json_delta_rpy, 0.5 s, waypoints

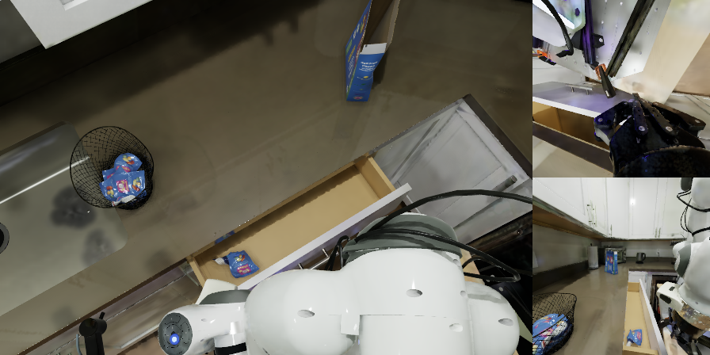R 114 261 -45, 4 -30 -95, -27 92 -30, 1. Camera 33 228 1068, 34 -10 -94, -28 -96 0

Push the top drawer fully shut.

{"arm": {"position": {"x": 1.3, "y": 12.9, "z": -8.9}, "rotation": {"roll": 0.6, "pitch": 0.1, "yaw": -1.4}, "grip": 0.00}}
